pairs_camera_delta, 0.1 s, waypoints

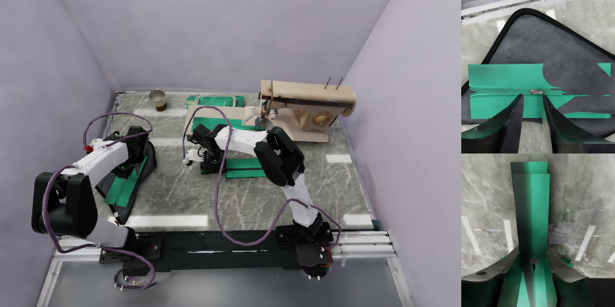R -47 68 942, -18 53 83, -8 -85 52, 24. L -417 70 840, -75 25 61, 19 -81 55, 24. Camera 861, 2 -51 -86

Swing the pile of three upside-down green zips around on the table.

R: position x=+8 y=-16 z=+2 rotation rx=-0.4 ry=+13.7 rz=+23.3 grip=-24 | L: rotation rx=-0.3 ry=+0.4 rz=+0.2 grip=+1
